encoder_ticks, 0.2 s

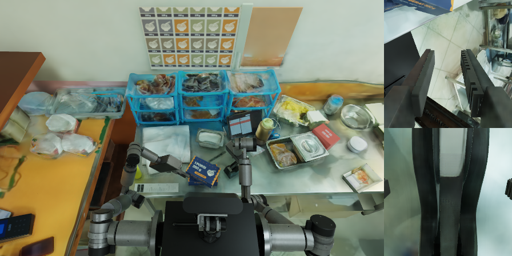R joints 140 -118 -81 -71 -41 111 50, 448 -201 77, 13 -19 -97, -81 -59 1, 92. L joints -117 -92 114 -126 -64 115 -57, 305 102 219, -15 -71 -69, -20 -66 72, 21. Camera -116 42 1284, 56 3 -83, 3 -100 -1
3637,703,1126,1238,1585,3315,2622,92,722,1006,3351,611,1319,3359,1397,21

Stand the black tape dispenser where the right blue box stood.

3630,705,1129,1248,1587,3302,2632,92,713,1004,3355,629,1313,3365,1395,22
